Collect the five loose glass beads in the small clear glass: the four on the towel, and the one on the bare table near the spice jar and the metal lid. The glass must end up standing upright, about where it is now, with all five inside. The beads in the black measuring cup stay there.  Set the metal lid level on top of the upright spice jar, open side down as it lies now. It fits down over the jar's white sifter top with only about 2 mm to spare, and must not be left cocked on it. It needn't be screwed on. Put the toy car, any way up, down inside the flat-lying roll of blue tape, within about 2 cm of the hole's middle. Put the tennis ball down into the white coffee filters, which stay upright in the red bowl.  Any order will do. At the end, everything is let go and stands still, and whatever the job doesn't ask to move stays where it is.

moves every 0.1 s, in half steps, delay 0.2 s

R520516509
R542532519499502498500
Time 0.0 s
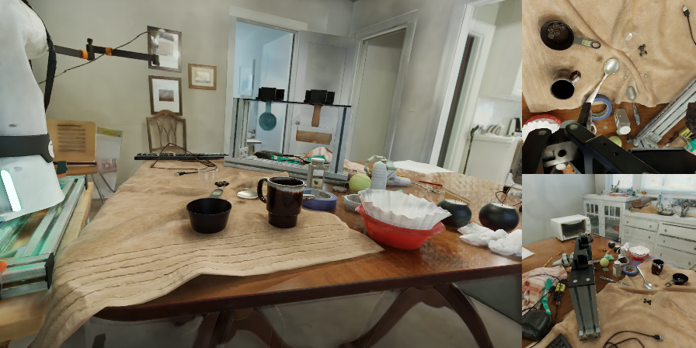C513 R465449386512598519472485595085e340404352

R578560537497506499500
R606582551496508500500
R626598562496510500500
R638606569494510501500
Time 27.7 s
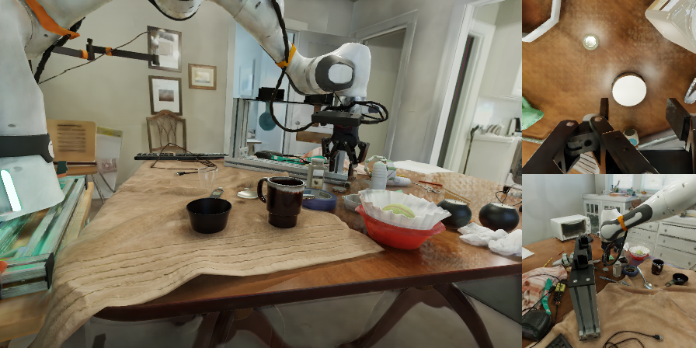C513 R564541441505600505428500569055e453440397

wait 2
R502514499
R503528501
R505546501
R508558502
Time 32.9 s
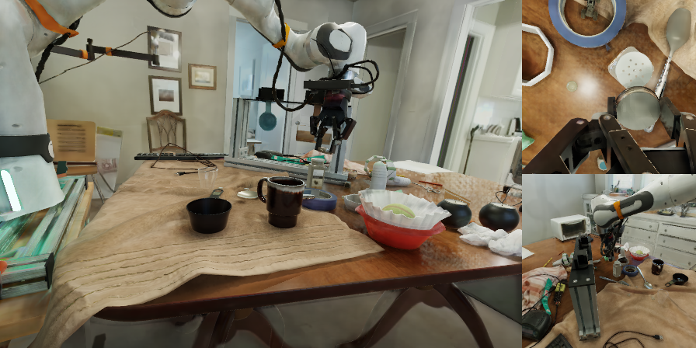C513 R548525438486598485428500569042e449437402

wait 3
R493504492
R486508485
R479512477
R472514473
R472514473
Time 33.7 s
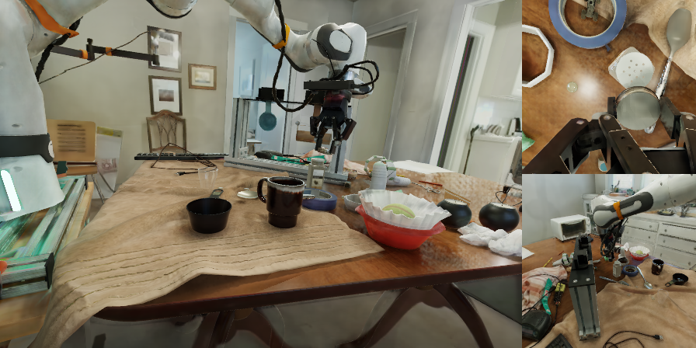C513 R548526438485598484428500569042e449437402

R470512474
R473504479
R477500481
R479496485
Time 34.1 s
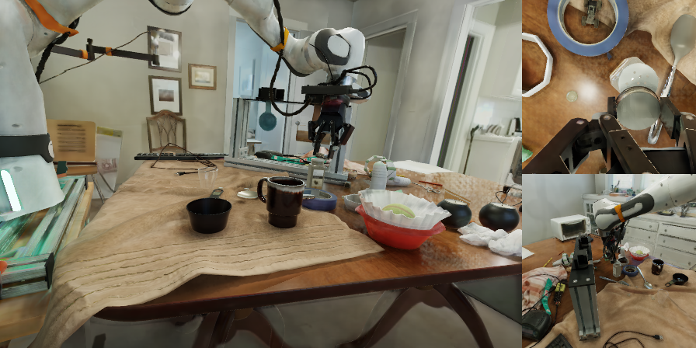C513 R547529435485597483428501569042e449435401

R483494487
R486494488
R487494489
R487496489
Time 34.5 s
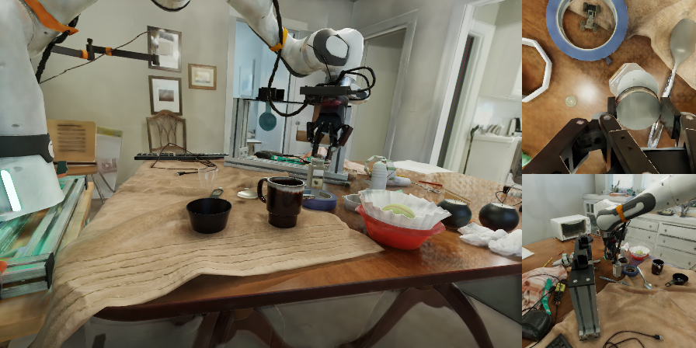C513 R545529435485597483428500569042e448433401

R484498489
R479506489
R478514490
R481520495
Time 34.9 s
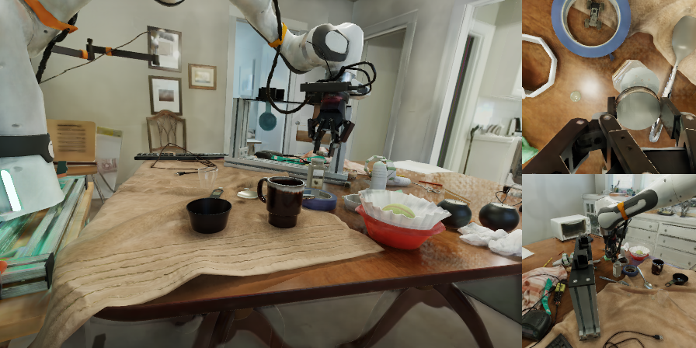C513 R546527434487598485428502570042e447431400

R488518500
R497512502
R502504503
R506498506
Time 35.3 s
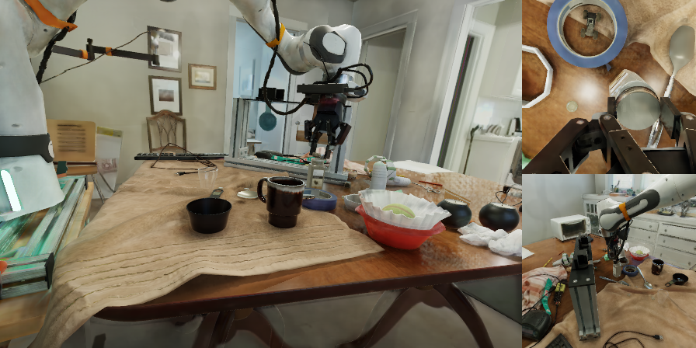C513 R543529433486598484428501570042e446429399

R506498506
R506498506
R505498504
R507498503
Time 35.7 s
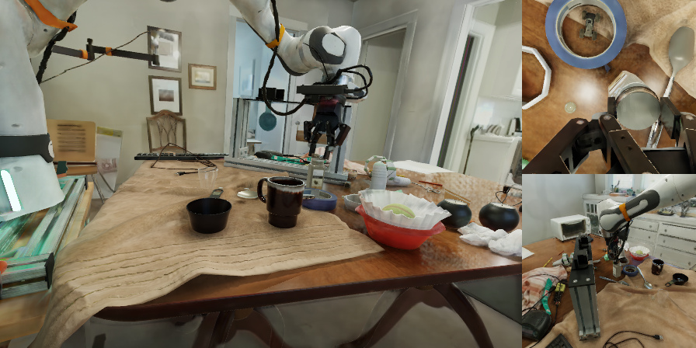C513 R543529433485598484428500569042e446429399

R505498501
R504500500
hold
hold
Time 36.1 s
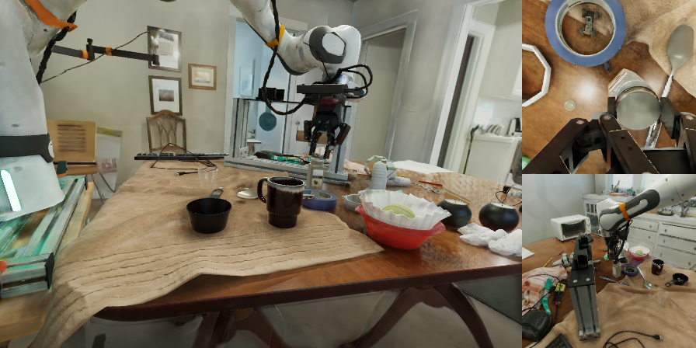C513 R544528433486598485428500569042e446429399

hold
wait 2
R496504498
R494502494
R492500491
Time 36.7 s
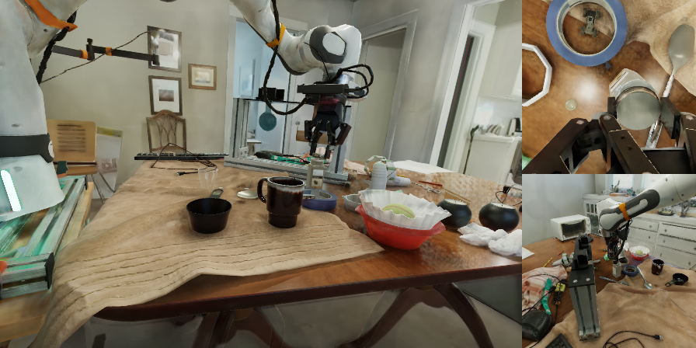C513 R544529433486598485428500569042e446429399

R488500488
R487500487
R486500488
R484500489
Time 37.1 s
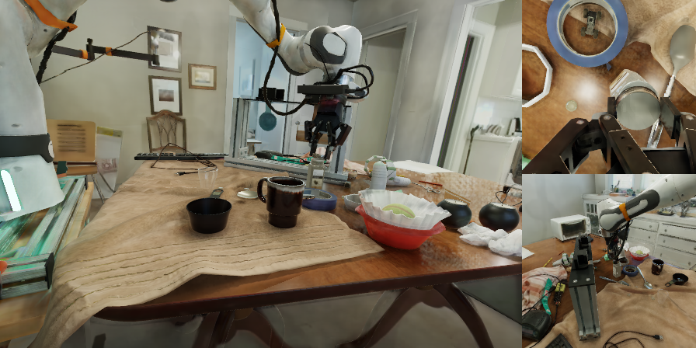C513 R544529433486598485428500569042e446429399

R485498490
R485498490
R485498490
R485498490
R485498490
R487498494
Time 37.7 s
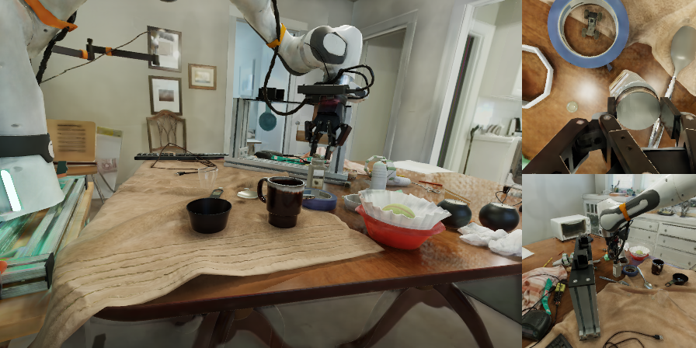C513 R544529432485598485428500569042e446429399

R491498496
R493498497
hold
hold
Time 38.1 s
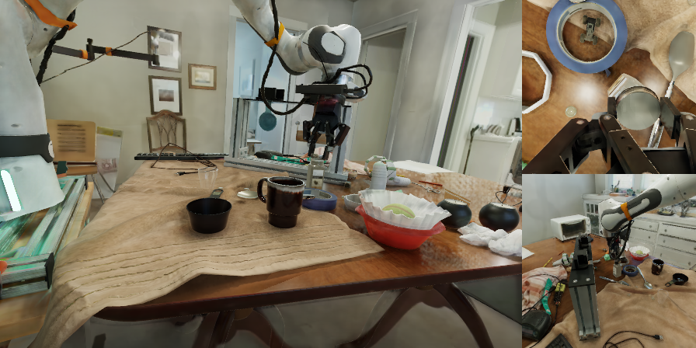C513 R542529431485598485428500569042e445427398

hold
R504502502
R504502502
R504502502
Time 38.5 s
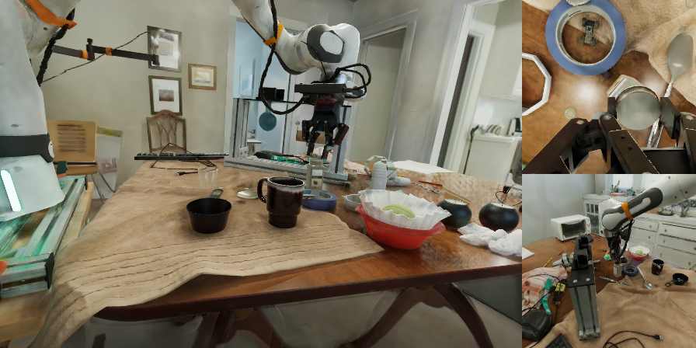C513 R541529431485598485428500569042e444426398

R504502502
R504502502
R504502502
R504502502
R503502501
R504504500
R503506498
R502508499
R502510499
R501512497
R501512497502500496490
R501510497506500494490
R498510497509500492490
R491506494513500490490
R488506491514500489490
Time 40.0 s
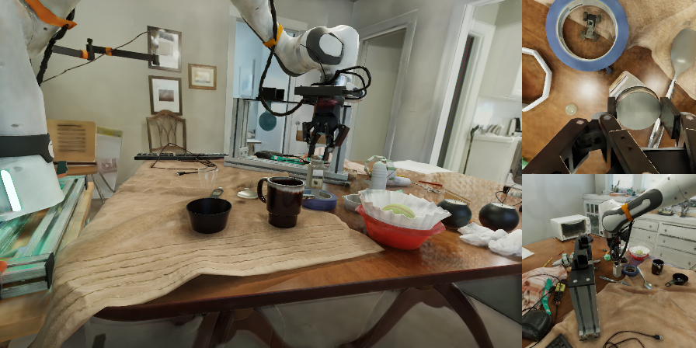C513 R543530432488598486427501569042e444426398

R483506491515502491490
R480506494512502497490
R478504495510502501490
R479504496508502502490
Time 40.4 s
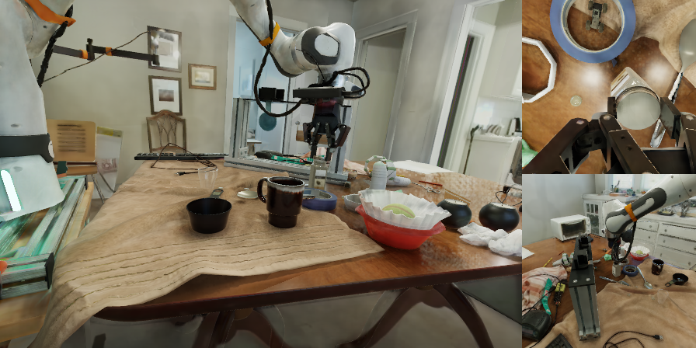C513 R544530432495599490427503569042e442423396

R480504498507502503490
R480504498507502503490
R480502498505500504490
R483502499
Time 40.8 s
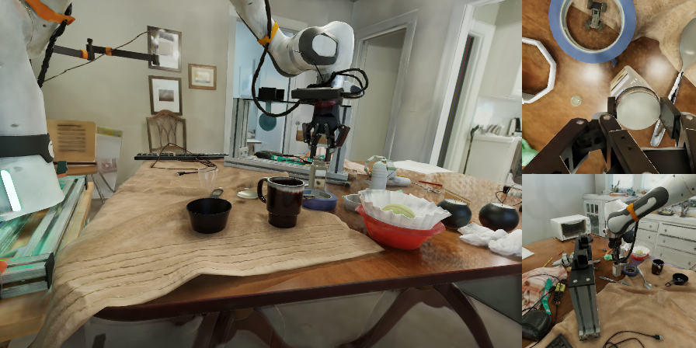C513 R544530431496600492428503569042e442421396

R488502500
R494502501
hold
hold
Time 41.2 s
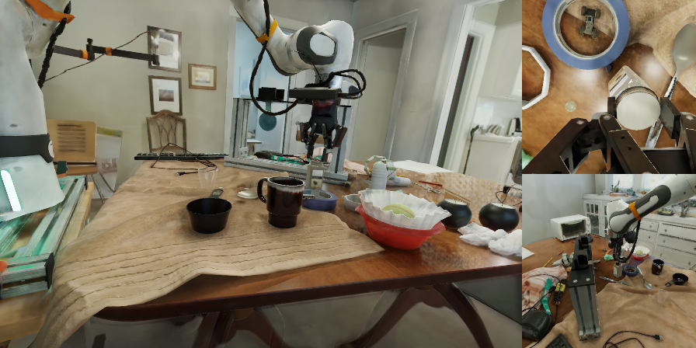C513 R541530431494600493428500569042e441420394

R504502502
R504502502
R504502502
R504502502
R504502502
R504502502
R504502502
R505500501500500500516
R505500501500500500516
R505500501500500500516
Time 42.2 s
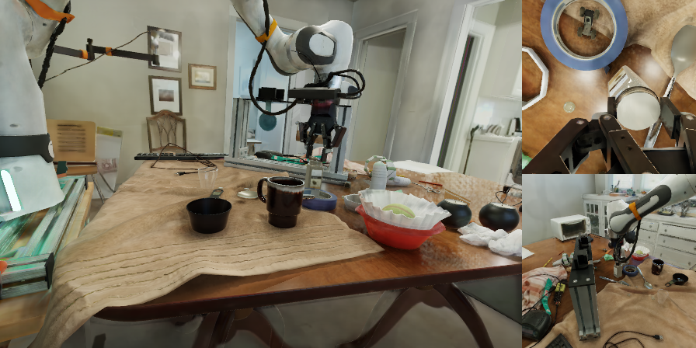C513 R541530431494600494427500569042e441420394

R505498501500502500510
R507490500
R507482500
R507472500
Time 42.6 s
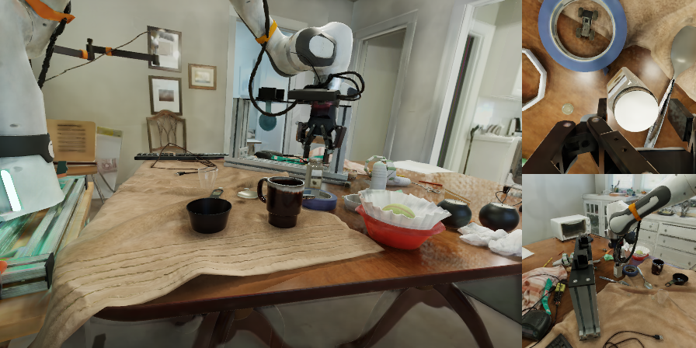C513 R541531431493600493427500569058e441420395

R506462499
R516450492499504498478
R527438486498506501478
R525446483498526501481
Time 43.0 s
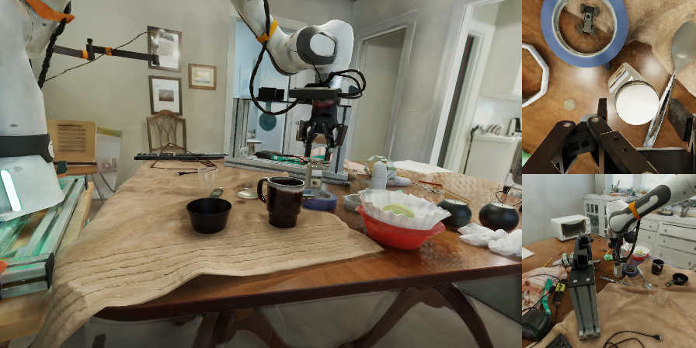C513 R542530431494600494428500569056e441420394

R522458482499544498490
R518476484499560498500
R513486487496566498500
R514490489495570499500
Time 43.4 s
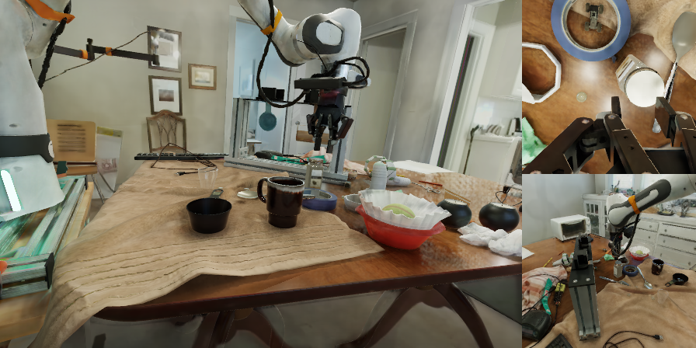C513 R546524430495600496436500577035e441420394

R518490491495572499500
R521492492495572499500
R523494491495574499500
R526496489495574499500
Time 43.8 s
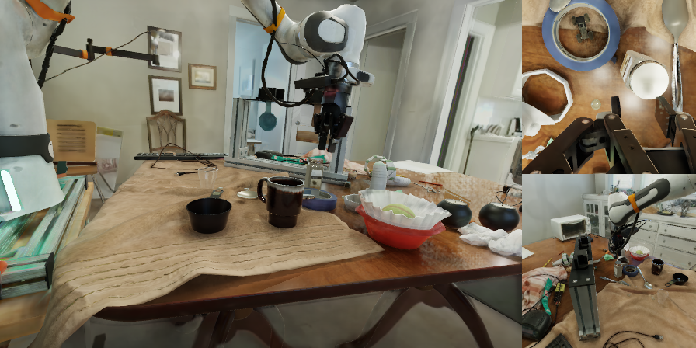C513 R547523429495600498464500593035e441420394

R526496489495574499500
R529496490495572499500
R529496490495572499500
R529498490495572499500
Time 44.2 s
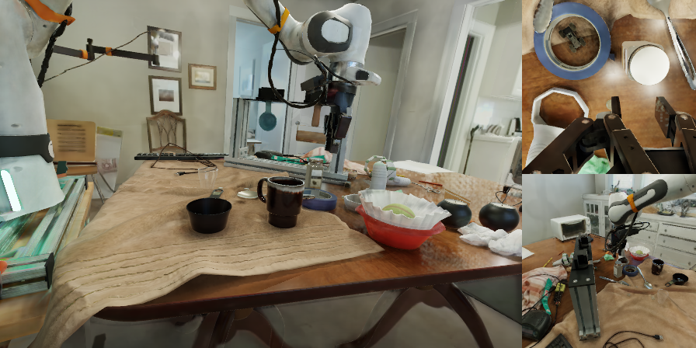C513 R551523427495600500498500600035e442422395

R529500490495574499500
R527502491493574497500
R527502491493574497500
R525504492495572496500
